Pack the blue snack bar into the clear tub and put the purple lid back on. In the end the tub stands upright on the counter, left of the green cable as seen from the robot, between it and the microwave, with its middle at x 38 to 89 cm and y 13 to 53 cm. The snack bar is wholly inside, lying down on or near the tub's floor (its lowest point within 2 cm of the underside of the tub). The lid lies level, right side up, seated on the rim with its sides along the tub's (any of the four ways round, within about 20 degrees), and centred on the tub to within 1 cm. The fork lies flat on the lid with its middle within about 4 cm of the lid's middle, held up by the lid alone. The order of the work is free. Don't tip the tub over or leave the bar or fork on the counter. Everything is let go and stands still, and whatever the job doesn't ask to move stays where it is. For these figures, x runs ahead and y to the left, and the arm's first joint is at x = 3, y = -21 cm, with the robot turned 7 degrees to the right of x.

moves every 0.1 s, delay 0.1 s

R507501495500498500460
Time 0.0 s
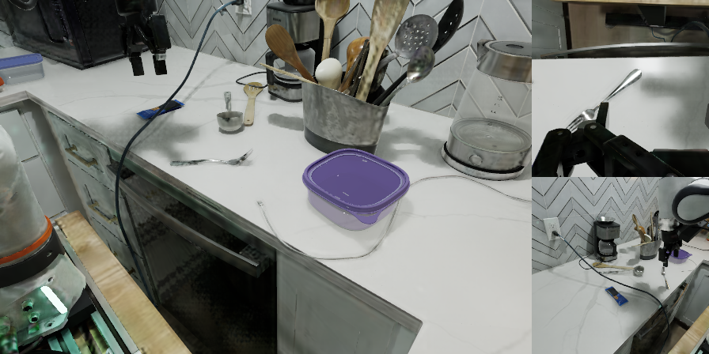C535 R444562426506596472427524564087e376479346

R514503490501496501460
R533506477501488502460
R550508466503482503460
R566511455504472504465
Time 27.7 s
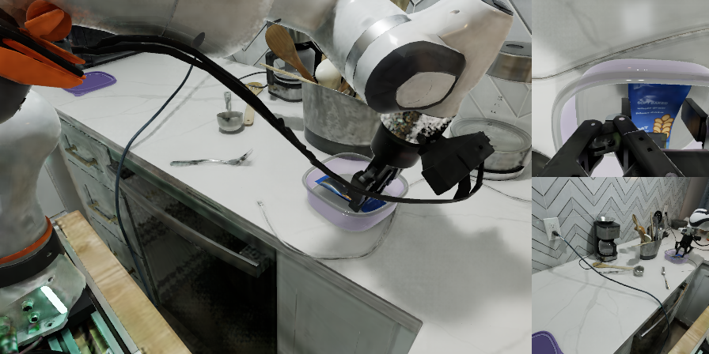C535 R546602375481596519426499433051e450506322

R503508502
R501505501
hold
hold
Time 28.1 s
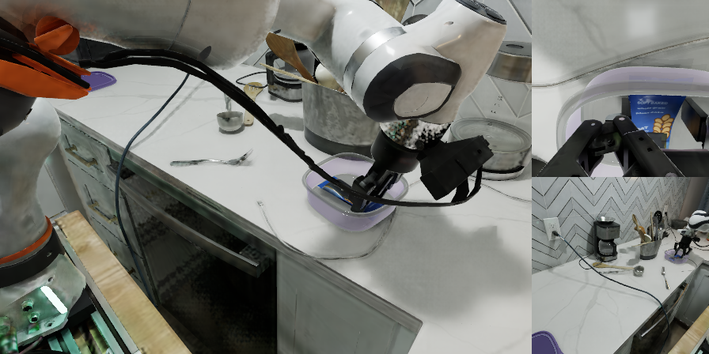C535 R547605376483596520425500434051e450507322

R499498498
R499498498
R499498498
R499498499
R499498499
R499498500
R499498500
R499498500
R499498500
hold
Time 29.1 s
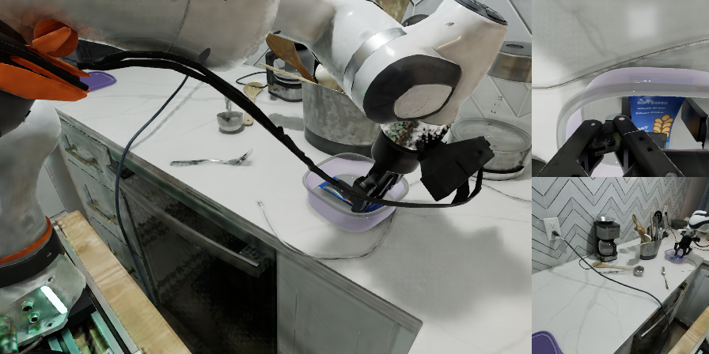C535 R547605376483596520425501434051e450507321

hold
hold
hold
R499500499499500500514
R499500499499500500510
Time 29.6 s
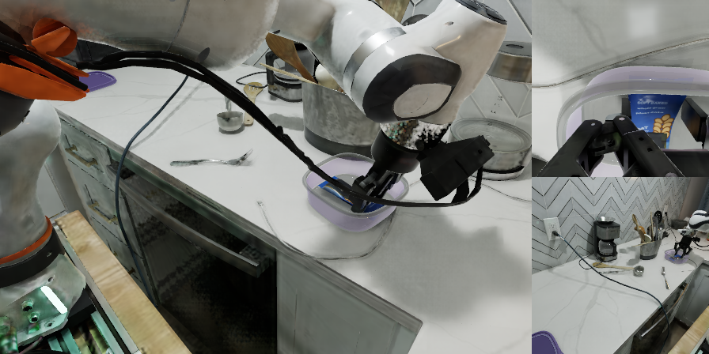C535 R547605376483596520425501434051e450507321

R500500499499500500510
hold
R500492499
R500485499
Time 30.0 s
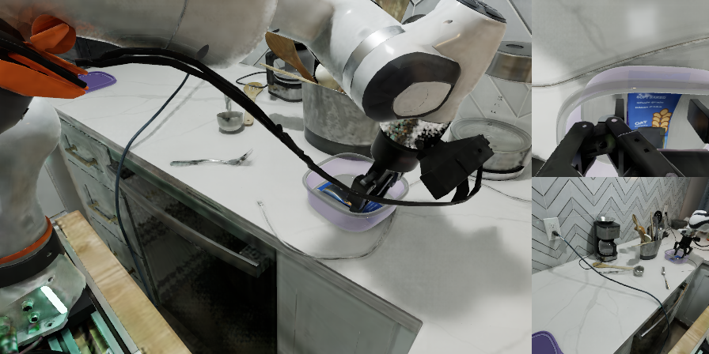C535 R547604376483597520425500434062e450506322

R498467499
R496450499
R483444495497502495500
R472444492494504487500
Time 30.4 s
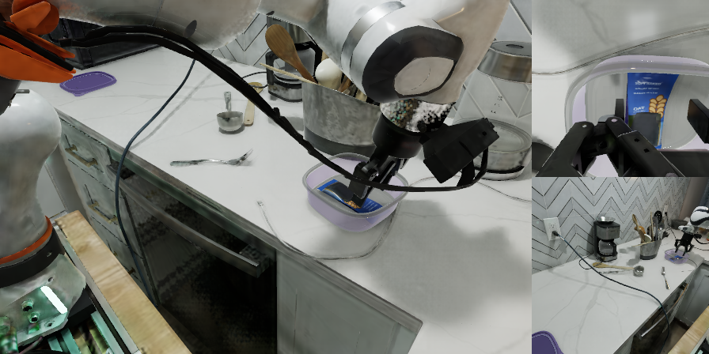C535 R547594376487597519426502433062e443501321

R454461486490505482500
R444481483489505481500
R449501483489505486500
R458511485492504492500
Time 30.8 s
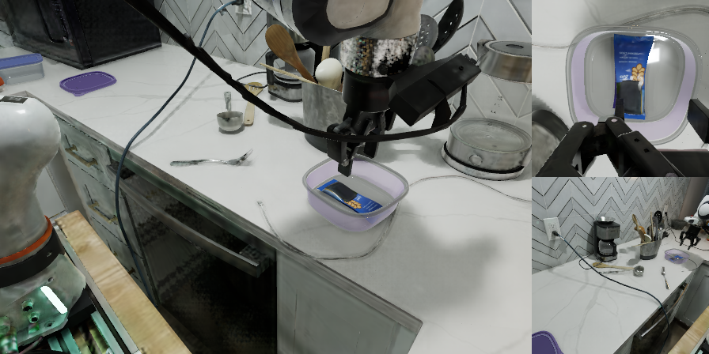C535 R535581372505599511425511435062e425489322

R470510489496503496500
R485502495500502497500
R497495499502501497500
R504492502503501497500
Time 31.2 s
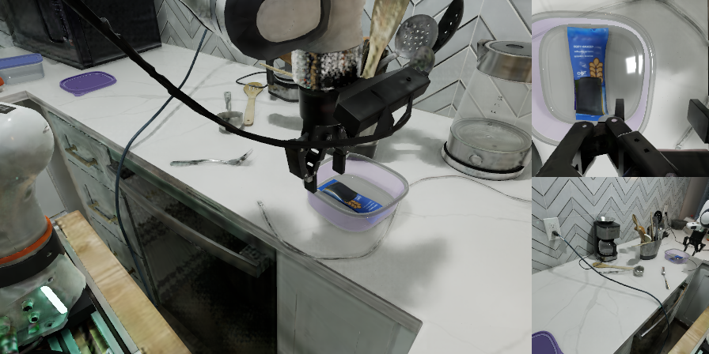C535 R526586368507600505424508435062e415484325

R507491504503501497500
R507490504504501497500
R508491504504501497500
R506492503503501498500
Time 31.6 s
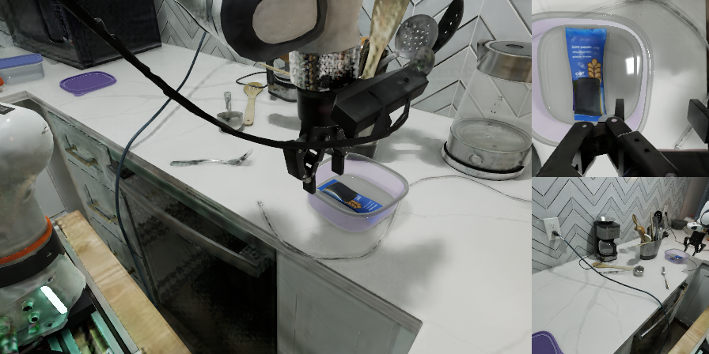C535 R527585369508600505424510436062e414484325

R504493503503500499500
R503494502
R502495501
R501497501
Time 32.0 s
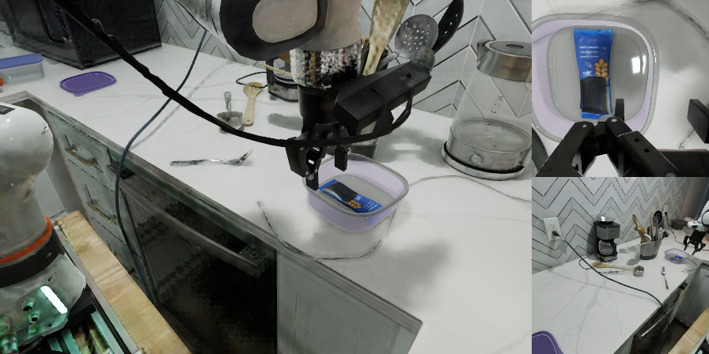C535 R528584369509599508424512436062e414485323

hold
hold
hold
hold
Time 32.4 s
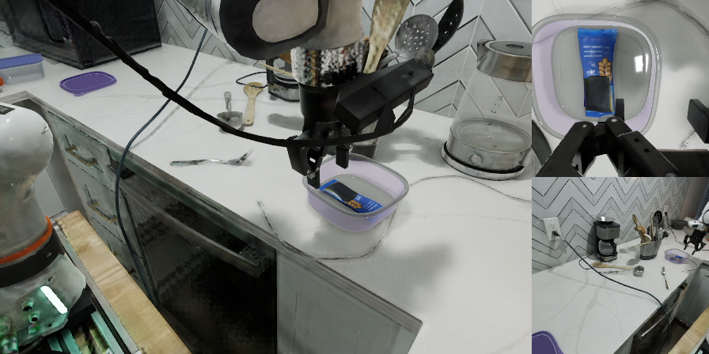C535 R528583370510599509424513436062e414485322

R499509499499500501472
R499517499499500501472
R499529498499501501475
R500538498499501500485
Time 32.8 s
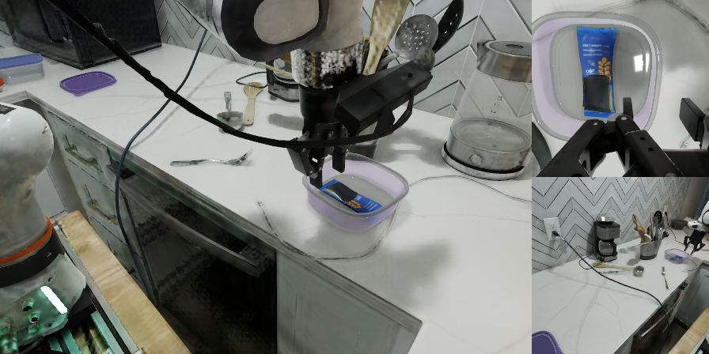C535 R528586370508599509424512436039e415486322

R501537499499501499495
R502532499
R502525498
R503521498
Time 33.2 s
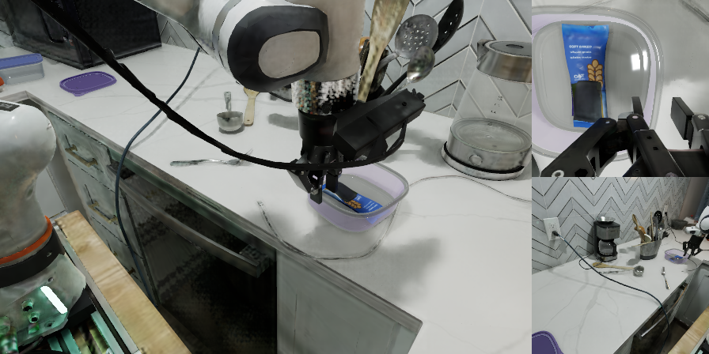C535 R527594370507599509424511436033e418487322

R503515497499501498500
R503511497499501498500
R504508496499501497500
R504506496498501497500
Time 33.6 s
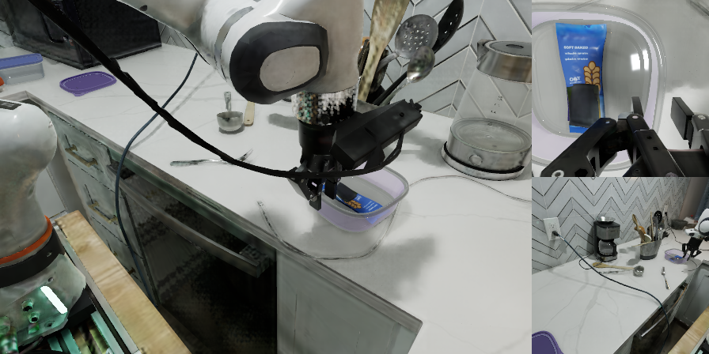C535 R527597370507599509424511436033e420487323

R503506497498501497500
R503506497498501498500
R502505497
R501504497
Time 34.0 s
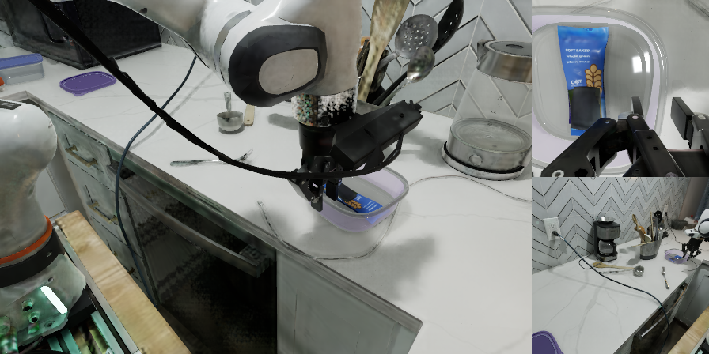C535 R528598370508599508424512436033e420486324

R501502498
R500500500
hold
hold
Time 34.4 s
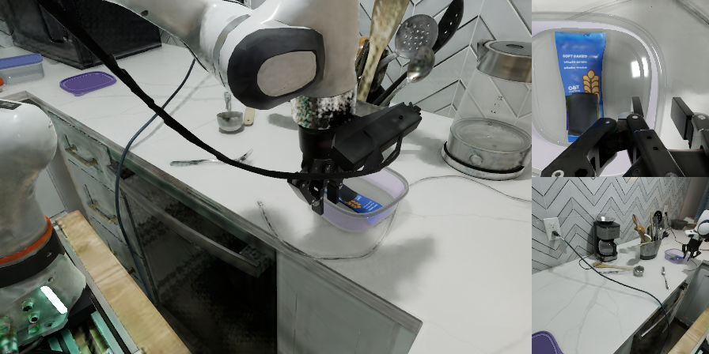C535 R528598369509599506424511436033e420485325

hold
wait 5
R500499501502500500466
R500499501502500500466
R500499501501500500469
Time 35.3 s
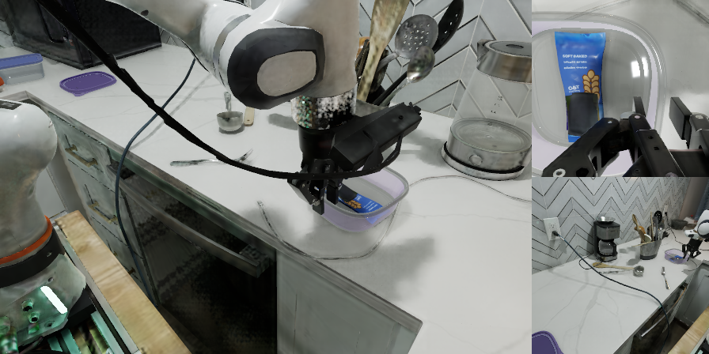C535 R528598369509599507424511437020e420485325

R500499500501500500479
R501499500501500500490
hold
R499491498
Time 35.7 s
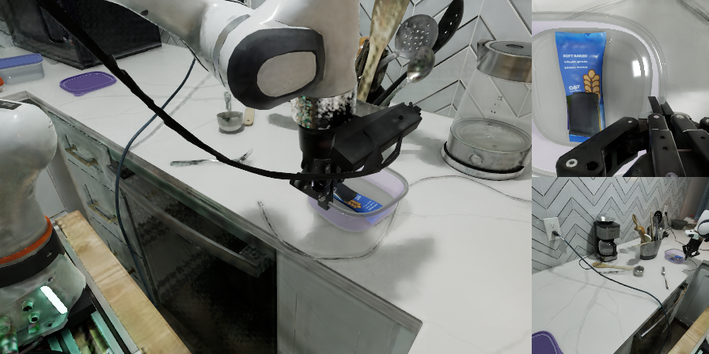C535 R528598369509599508424512437004e419485325

R498483497
R492463491
R486446485
R477433484
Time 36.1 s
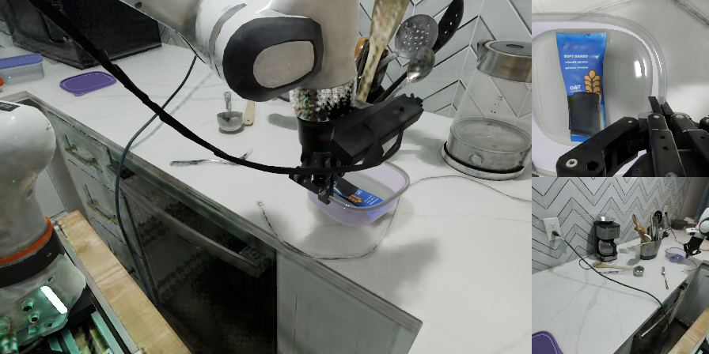C535 R527591368510599508423513437004e414486323

R469426485
R453438505500498501496
R439452524
R428474545501497501496
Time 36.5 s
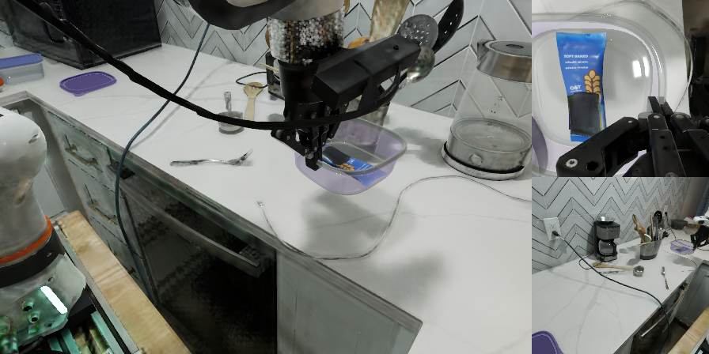C535 R518571368511599508424513437004e402487317

R421492558500497502496
R418503563499497502496
R418506563499498502496
R419507561
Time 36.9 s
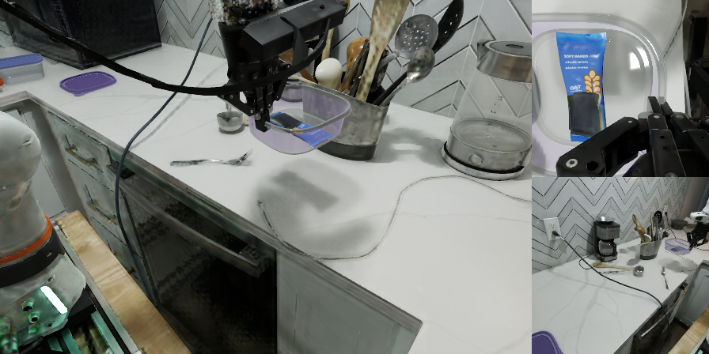C535 R496567387510599510426514434004e392490312

R420506558499499501496
R421506557498498501496
R422506557498498501496
R423506559498498502496
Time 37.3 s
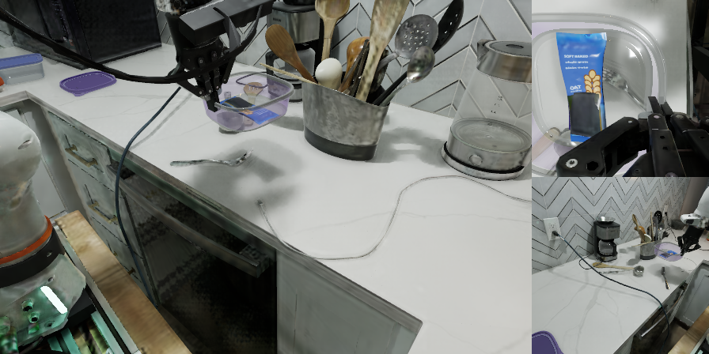C535 R474567407510599510428514432004e389491310

R424506560498498502496
R425506560498498501496
R427506561498498501496
R429508562497498500496
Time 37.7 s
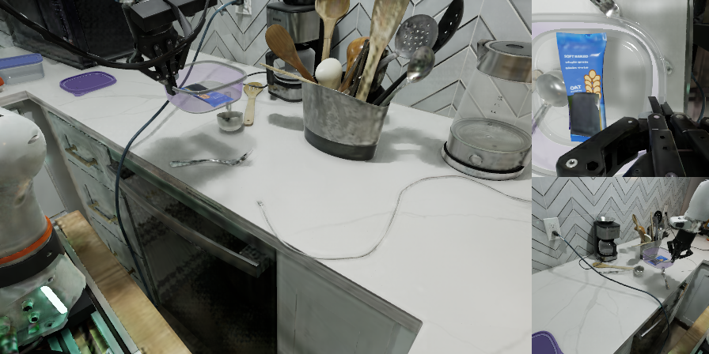C535 R450566425509599511430514430004e391490311

R431509564497498500496
R432510566496498500496
R434509568496498500496
R434508570496498500496
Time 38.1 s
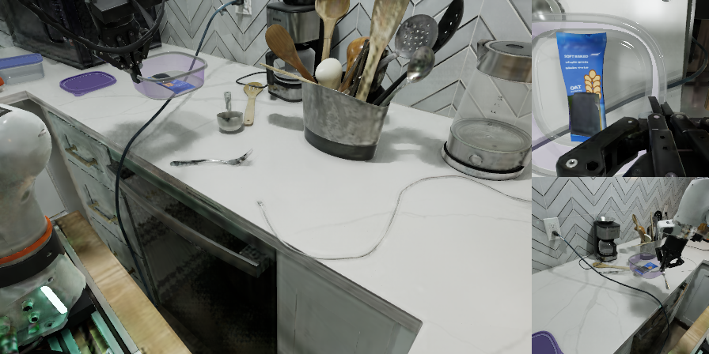C535 R428567443508599513433515428004e395485319

R434508572496498500496
R434508573496498500496
R433509574495498500496
R432509575495499500496
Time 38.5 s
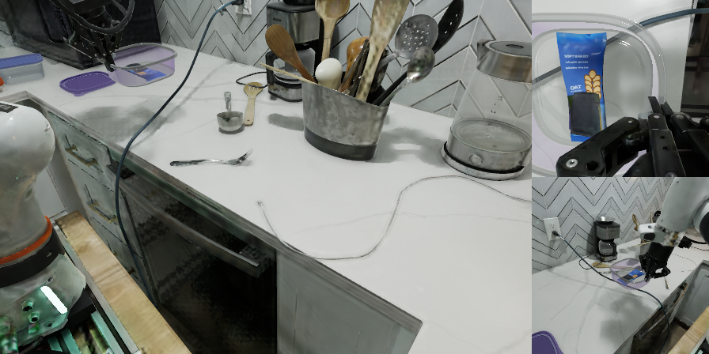C535 R407566462508599513435515426004e397479336

R431510576495499500496
R433520575496499500496
R434530573496499501496
R447552560496499501496
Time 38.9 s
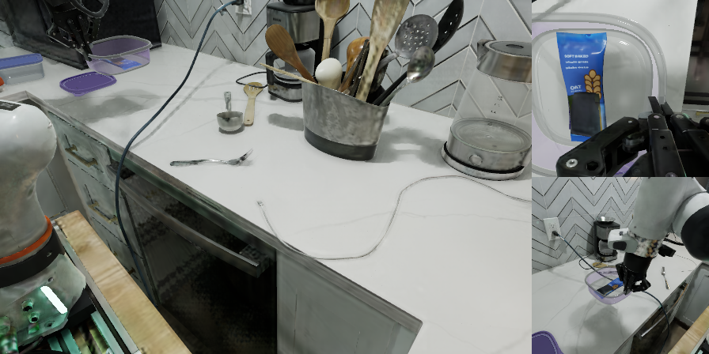C535 R386567481508599513437515424004e396476356

R459570548496500500496
R477575531496500500496
R490572519496500499496
R498555510497500498496
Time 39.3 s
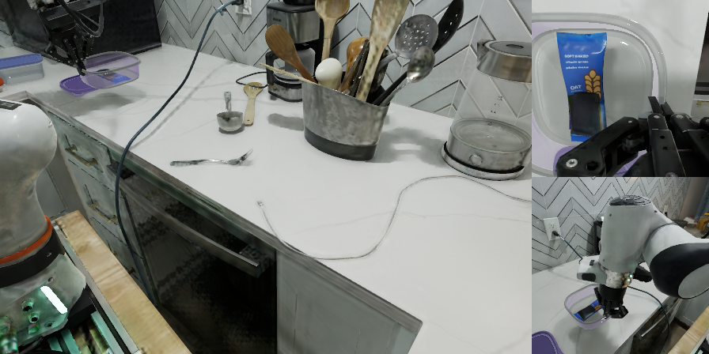C535 R375585492505599511437512424004e394477374

R501540505498500497496
R502530502499500497496
R503525500
R503520498
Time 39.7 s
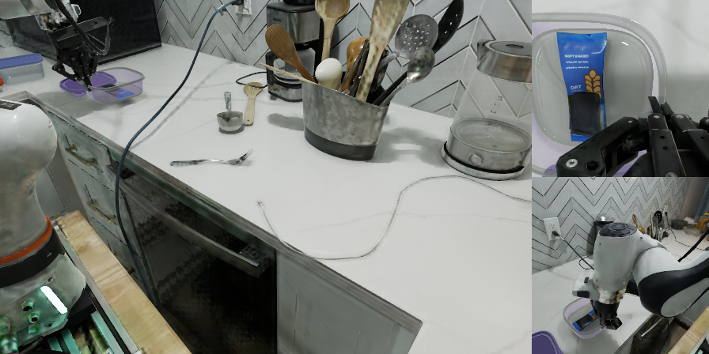C535 R375593494506599510436512424004e394478381

R503517496
R503515496
R503513496
R503513496
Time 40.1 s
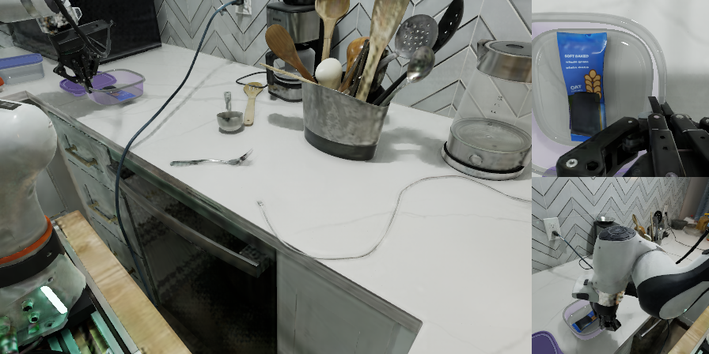C535 R375594494506599511436512424004e394479382

R503513495
R502512496
R501509497
R500504499
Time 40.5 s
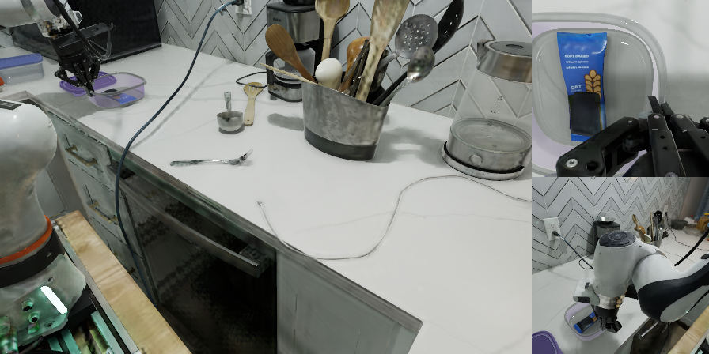C535 R375597493508599510437512423004e394479382

hold
hold
hold
R501499500499500500526
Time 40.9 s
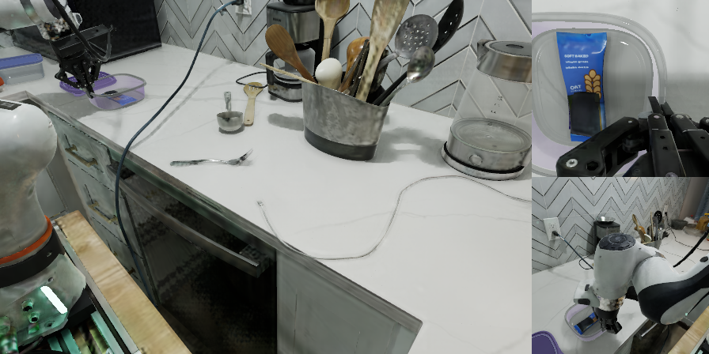C535 R375597493508599510437512423004e394479383

R501499499499500500526
R501499499499500500524
R501499499499500500515
R500490499499500500506
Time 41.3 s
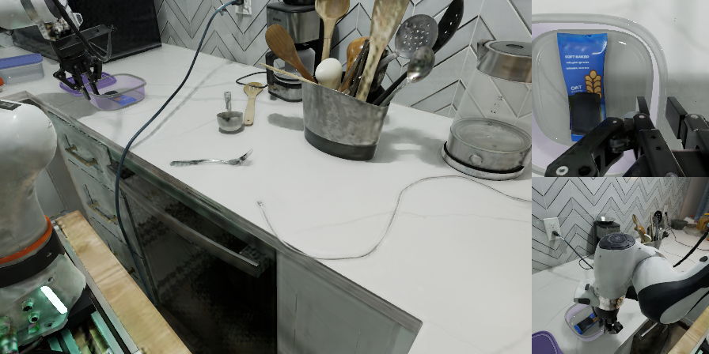C535 R376597493508599510437512424030e394479383

R500481499
R494465503
R489451506
R471457521498500502500
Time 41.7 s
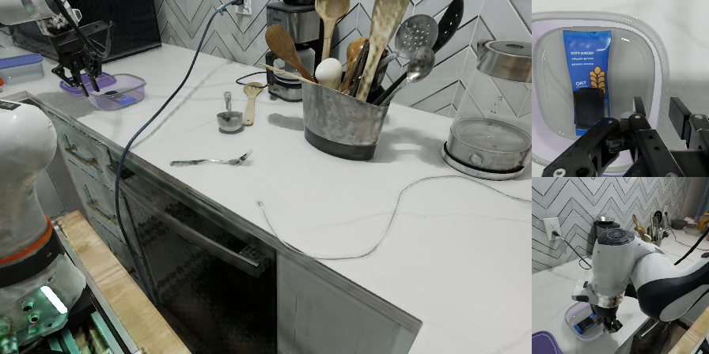C535 R375592495509599510437513424030e393479383

R454468533496501503500
R437484547494502505500
R425497559492502506500
R419506568491502507500
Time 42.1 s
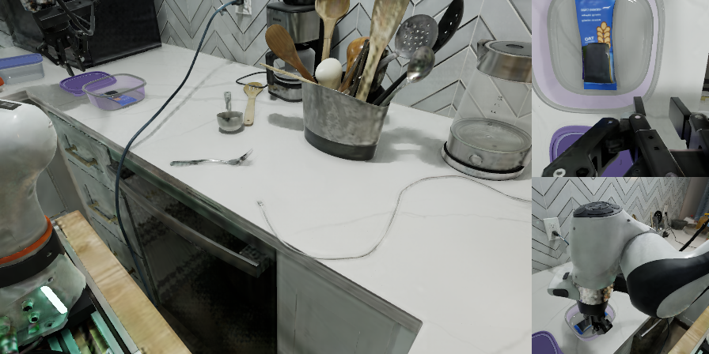C535 R361581504507599510437512424030e391482389

R418509572490503507500
R426513568491503506500
R435516563493502504500
R455522546495501502500
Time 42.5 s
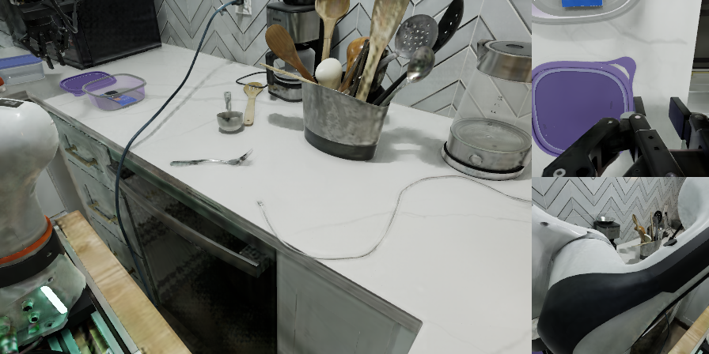C535 R339584521501600503435502424030e386494409

R471526532497501501500
R485519518
R493509509
R496500504
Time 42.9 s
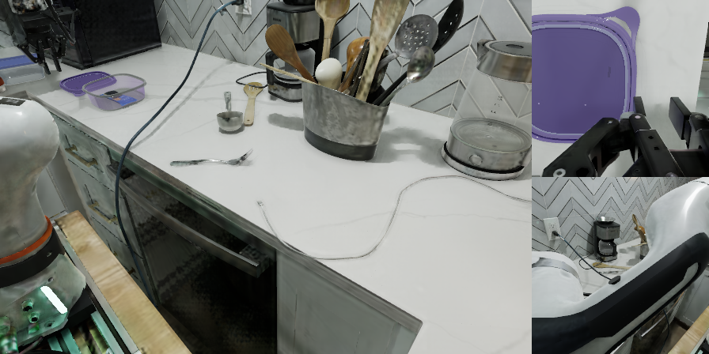C535 R332591529499600501434500425030e382504419

R497496501
R497496499
R497498498
R497500499
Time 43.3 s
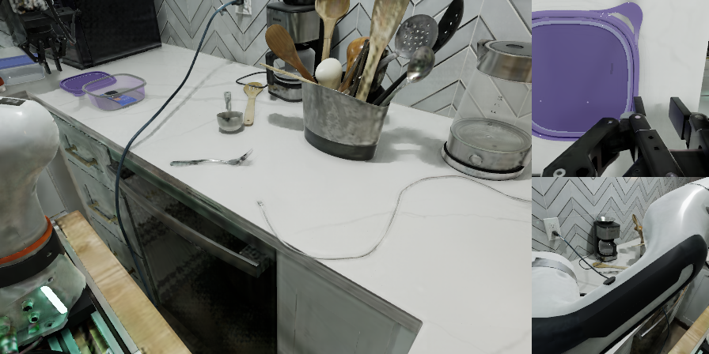C535 R332590529499600501434500425030e382506420

R498501500
R499502501
R501502502
R502501501
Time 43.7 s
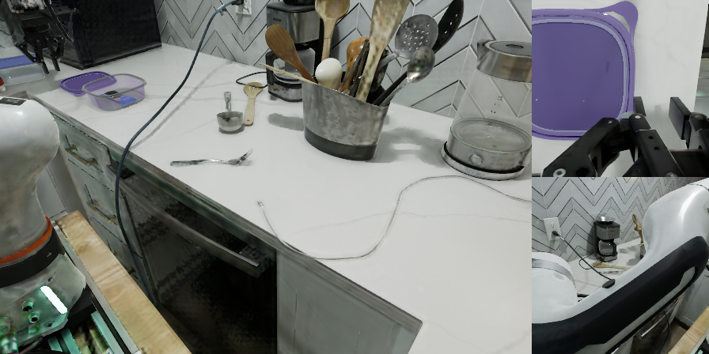C535 R331590529499600500434500425030e381506420

R502500501
hold
hold
hold
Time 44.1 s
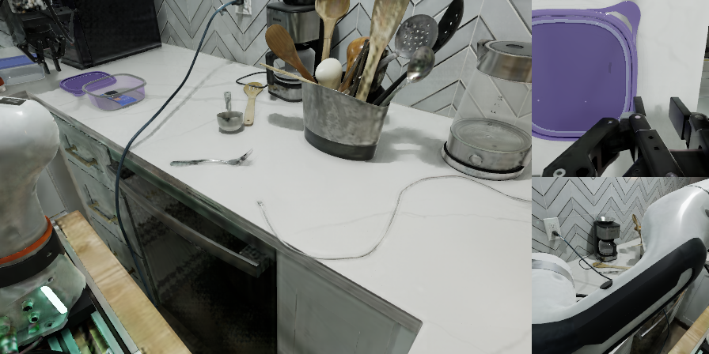C535 R332590529500600500434500425030e381507420

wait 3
R504507501
R507515504
R509528506499499500500
R510539508500498500500
R507537508
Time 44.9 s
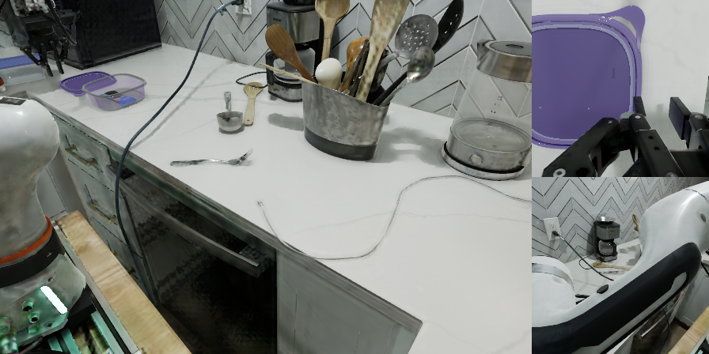C535 R334595529501600498433500425030e381508422

R504532509502497501500
R502524507502497502500
R501518505502497502500
R500512504502498502500
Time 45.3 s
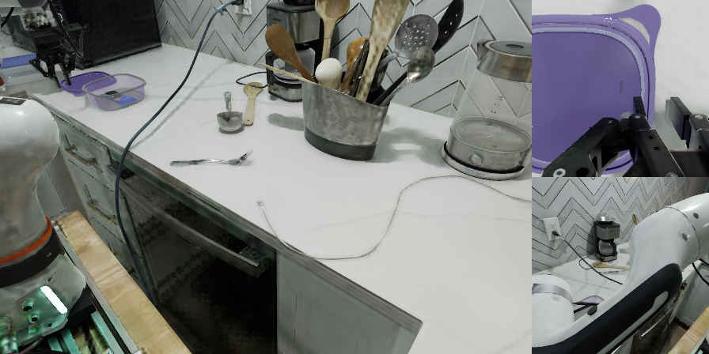C535 R335604531502600498434499425030e381512424

R500507504502498502500
R500505504503498502500
R500503504503498502500
R500503504503498502500
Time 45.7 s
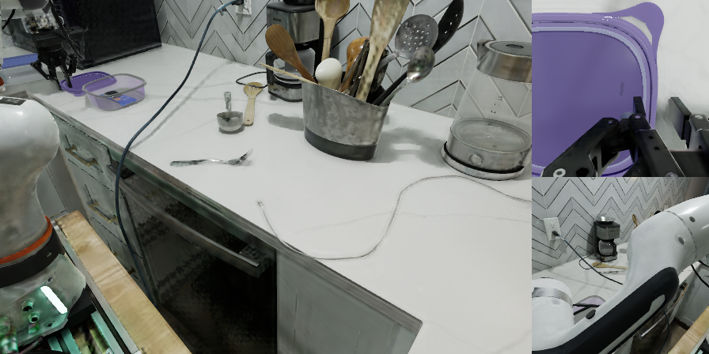C535 R335605531501600498434500425030e381512424

R501503503502498502500
R501503501
R501502499
R499501498
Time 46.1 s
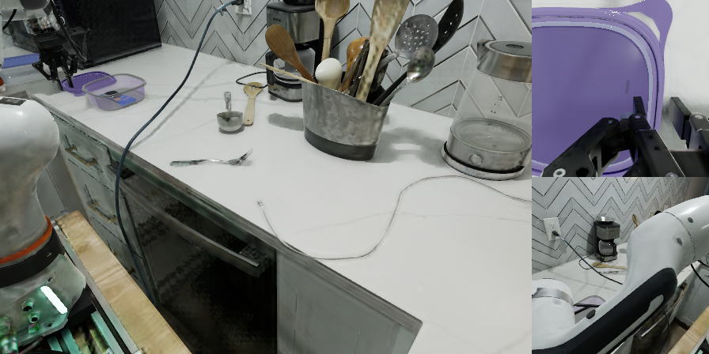C535 R335605532500600500435500424030e381512424

R499500497
R499500496
R499500496
R499500496
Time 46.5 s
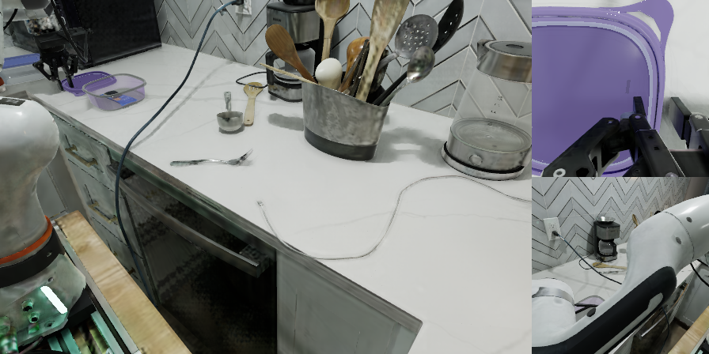C535 R335605532500600500435500424030e382512424

R500500497
R500500498
hold
hold
